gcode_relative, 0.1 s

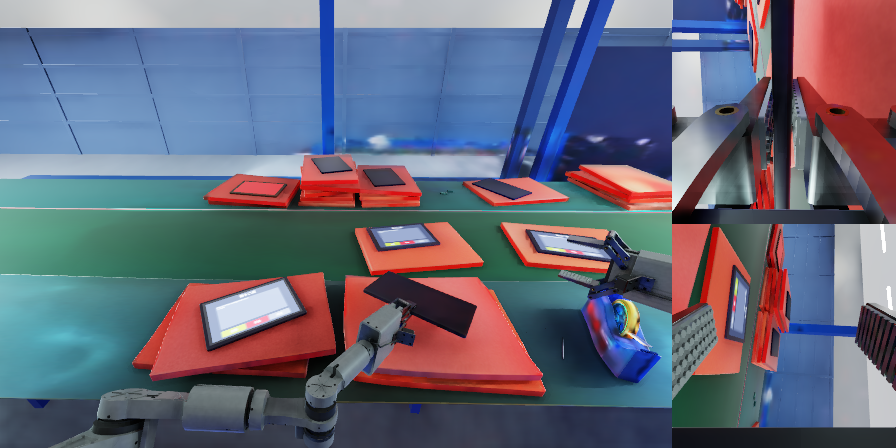R 566 -496 265, 73 66 -14, 10 10 99, 78. L 546 -170 128, 76 -59 -28, -23 16 -96, 9. Base. Camera 52 -2 638, 87 0 -50, 0 -100 0

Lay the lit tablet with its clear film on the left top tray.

T1 G91 G1 X0.0 Y0.0 Z0.0 A0.0 B0.0 C0.0 S80.3
T2 G91 G1 X-2.2 Y-7.8 Z-3.8 A-0.2 B0.0 C-0.4 S0.0
